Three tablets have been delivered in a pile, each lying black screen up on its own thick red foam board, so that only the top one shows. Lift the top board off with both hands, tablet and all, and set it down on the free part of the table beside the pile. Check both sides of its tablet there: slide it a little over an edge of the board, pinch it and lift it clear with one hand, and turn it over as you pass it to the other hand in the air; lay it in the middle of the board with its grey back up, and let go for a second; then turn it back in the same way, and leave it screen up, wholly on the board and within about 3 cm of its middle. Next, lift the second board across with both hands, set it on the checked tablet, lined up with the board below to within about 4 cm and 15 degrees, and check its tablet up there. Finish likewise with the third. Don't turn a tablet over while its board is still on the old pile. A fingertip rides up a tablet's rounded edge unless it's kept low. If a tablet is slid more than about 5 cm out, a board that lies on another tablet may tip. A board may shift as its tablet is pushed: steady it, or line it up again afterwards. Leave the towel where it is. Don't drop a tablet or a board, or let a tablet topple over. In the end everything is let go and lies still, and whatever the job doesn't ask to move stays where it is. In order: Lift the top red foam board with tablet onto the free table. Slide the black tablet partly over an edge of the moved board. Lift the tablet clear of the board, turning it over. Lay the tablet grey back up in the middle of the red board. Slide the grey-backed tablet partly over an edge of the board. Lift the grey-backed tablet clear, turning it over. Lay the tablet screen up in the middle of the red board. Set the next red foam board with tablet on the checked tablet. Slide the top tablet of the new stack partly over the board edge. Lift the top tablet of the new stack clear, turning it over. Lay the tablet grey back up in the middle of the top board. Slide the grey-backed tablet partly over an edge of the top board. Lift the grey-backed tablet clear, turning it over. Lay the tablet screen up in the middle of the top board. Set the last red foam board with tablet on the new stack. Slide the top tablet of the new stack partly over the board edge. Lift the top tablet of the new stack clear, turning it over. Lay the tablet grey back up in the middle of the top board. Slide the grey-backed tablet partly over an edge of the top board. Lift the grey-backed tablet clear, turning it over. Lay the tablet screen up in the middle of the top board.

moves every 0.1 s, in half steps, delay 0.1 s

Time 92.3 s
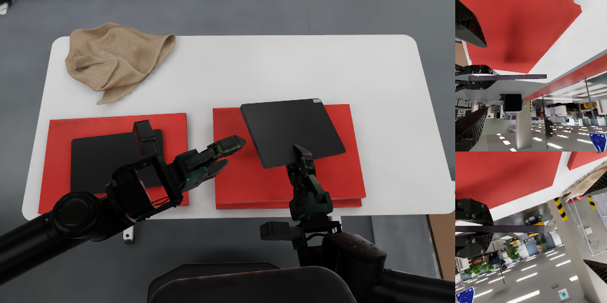C571 R545677315487511598535408515010e621634223 L516665308581537546535407514095e391632231

hold
hold
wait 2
L512506508500500500460
L521510514500502500460
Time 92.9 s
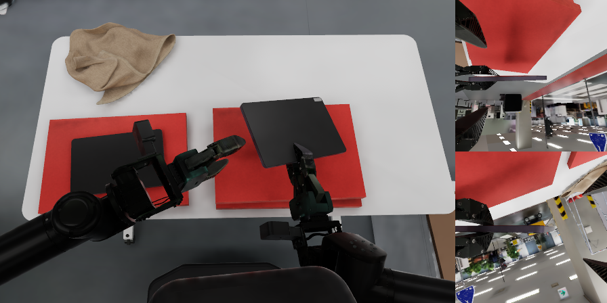C571 R545676315487510599535407514010e621634223 L516665309581537546534407514092e393633232

L542522526498504500460
L555530535498506500460
L556526533498506500460
L545524529498504500460
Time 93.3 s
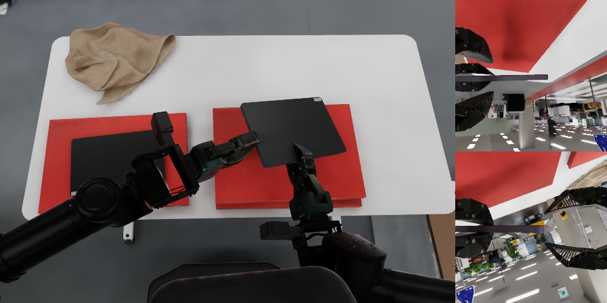C571 R545676315487510599535407514010e621634223 L525669314582537543535407514045e399638237

L526514517500502500461
L510510506500500500474
L500506502500500500488
L500504500500500500491
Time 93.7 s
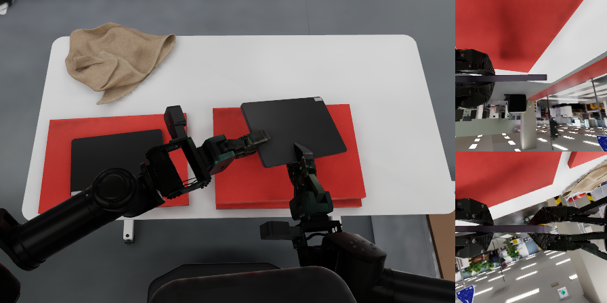C571 R545676315487510599535407514010e621634223 L530671317583537542535407514010e404640241

L500504500500500500491
L500504500500500500491
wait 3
R498500498500500502540
R498500498500500502540
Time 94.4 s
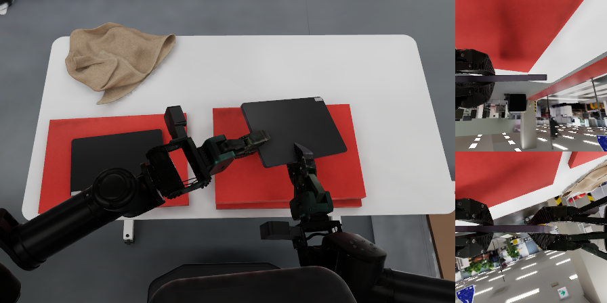C571 R545676315487510599535407514012e621634223 L530671317583537542535407513010e404640241

R501502496498500500540
R505510493496500499540 L502492500
R507510478498500498539 L502490500
R511510465497500497529 L502492500
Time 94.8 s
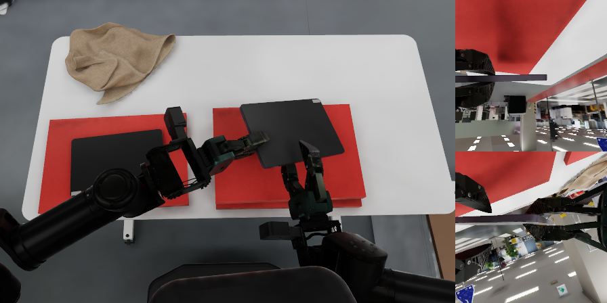C571 R544674314486508599536408512069e621634222 L529672317583538541536408514010e404640241

R512512442496500499515 L502494500500502500491
R515510427494500501505 L500500500
R518522414486490513500 L497516503502512498491
R522528411483484524500 L493532504503520493491
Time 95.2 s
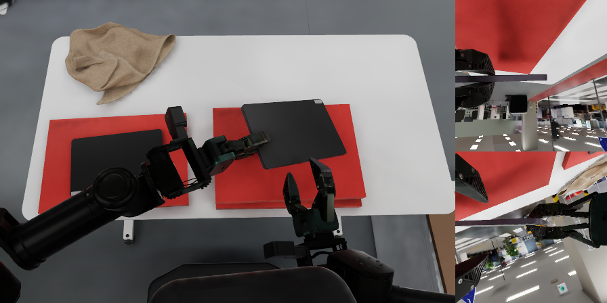C571 R545673301483509598542411516085e625628218 L530672316585536537534407512010e405640242

R537544414478478531500 L486552509505526493491
R527538445482484520500 L490538508503516495491
R538544447480484521500 L492540508501520496491
R520528459486486519500 L498522502501516494491
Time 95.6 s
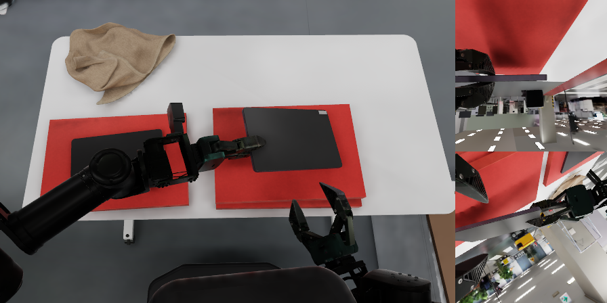C571 R547677289466513593558425532085e633613215 L528680315592530523530405504010e406638247

R535540455485488514500 L494532511502510498491
R524532450483484524500 L495532507503512495491
R526534461487488515500 L498534500500510498491
R522524481492496502500 L497526507
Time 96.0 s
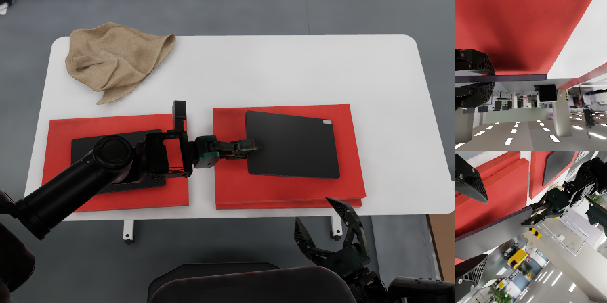C571 R551681282456515588564436543085e635607214 L527686316594528517529404501010e410638252

R510514492 L501514504
R509512494 L504510499
R507512494 L502506500
R507512494 L500506498
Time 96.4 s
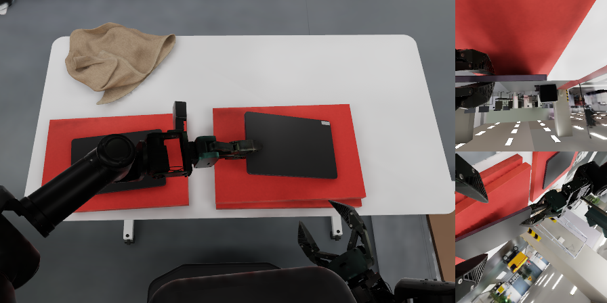C571 R552682281455516588564437545085e636606214 L527688317595528517528404500010e412638253

R507510494 L500504498
R505508497 L500504498
R504506499 L500504498
R502504500 L500504498
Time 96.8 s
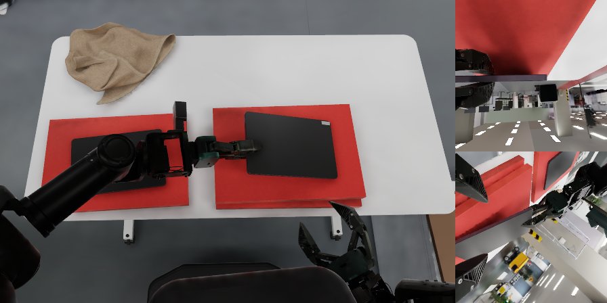C571 R552683280455517588564437545085e636605214 L527689317595528517528404500010e412638253

L500504498
L500504498
L500504498
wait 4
R500500500498498502500 L502506500499500506540
R500500502495498505500 L504508499500500510540
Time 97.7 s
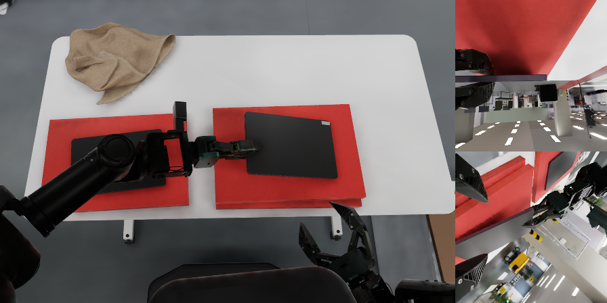C571 R552683280455518587564438546085e636605214 L527689317594529516529404501012e412638253

R501500506490496510500 L511506502501500516540
R498496511486494513500 L515508505501500524540
R501496514485494514500 L518508506500500529540
R501496512483494516500 L518506506501500531539
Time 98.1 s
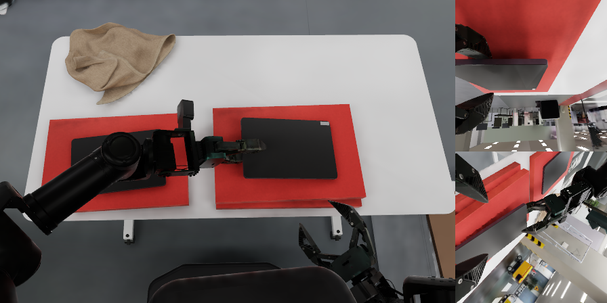C571 R552684280450522584566447553085e636603215 L529694316588544516544410502062e412637254

R501496512483492516500 L513504505502500526526
R501496514483492516500 L511504504503502522514
R503494514485494516500 L497502505501500514505
R501494512485494516500 L485496505502500508500
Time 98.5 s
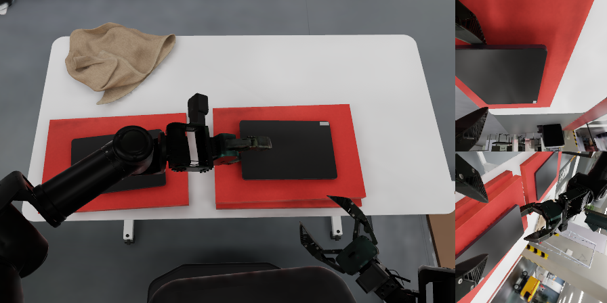C571 R551684282443527578569464563085e637600215 L531696316579560515560420501095e415636257

R501496512483492516500 L472492504
R501496514483492516500 L468488505
R501496516485494516500 L465470508
R501494514485494516500 L463452508
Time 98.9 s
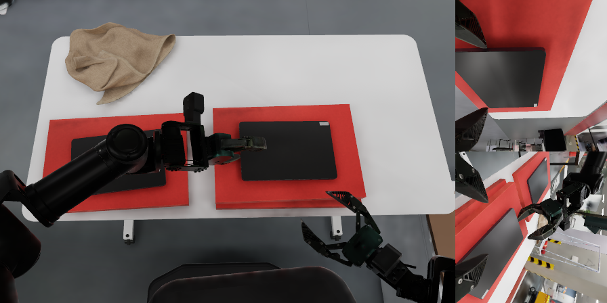C571 R551684283435531570568483571085e637599216 L526694315577562515562422501095e411634256

R495494513483494516500 L443444510e456482479
R491494514483494514500 L424448506502496502500e447478471
R465496520483492506500 L395464508508490507500
R444498525483490498500 L376478503513488512500
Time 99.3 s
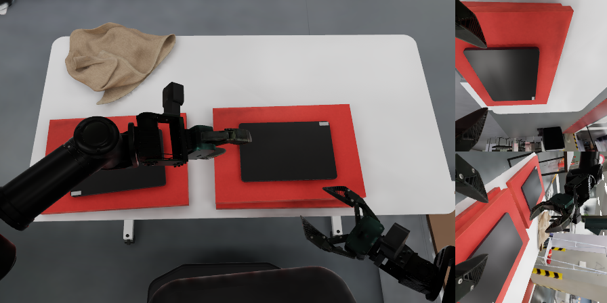C571 R548686285430536562566499575085e637599217 L512684316576562518563422500095e401629250

R414490529483490496500 L359496502516482515500
R399492532482490492500 L353508501516480517500
R386488533481488490500 L351524494516480519500
R387486535481488490500 L350530496517480521500
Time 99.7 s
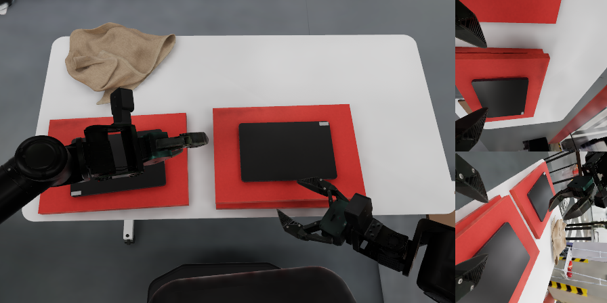C571 R534689289430550551562506578085e635603220 L487684317567566533570429500095e387620238

R385484537484488491500 L351534492514482519500e452440422
R386484539484488491500 L351534494516482519500e462436430
R384484540484488491500 L351536494516480519500
R384486542484490491500e405598599 L354536487514480519500
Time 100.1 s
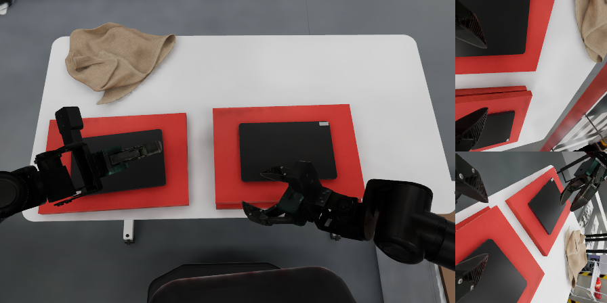C571 R514691293432564536556514581085e627619232 L457690318553568550578438501095e378607224

R388492541484490491500e389586602 L352538487513482522500
R388492539482490492500 L353540485513482520500
R405508535484492491500 L350538490514482519500
R417520532489494494500 L350542486513482520500
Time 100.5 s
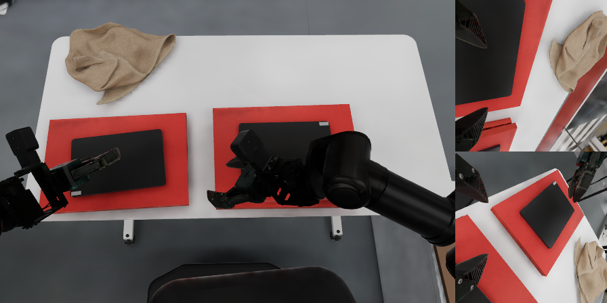C571 R494693299437575521552521583085e607635251 L429695317537567565585448506095e374596217

R437544520489494494500 L358540488513482520500
R444550514489494494500 L368540488512482518500
R454554514490496494500 L385538490512486516500
R454550514493496495500 L398538492509488514500
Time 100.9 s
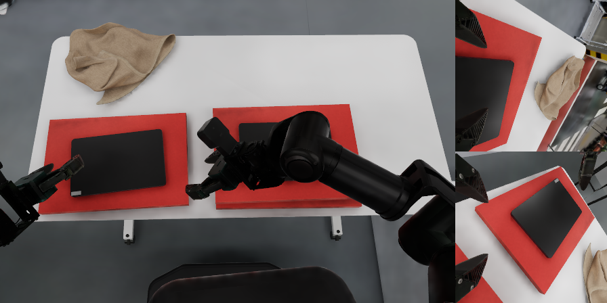C571 R482702302440579512550526583085e591638261 L401702316520563575590458512095e374594215

R466536512495498495500 L429528493506490509500
R473522510495498497500 L452518494503494505500
R485508507 L479506498
R495500507 L490502500
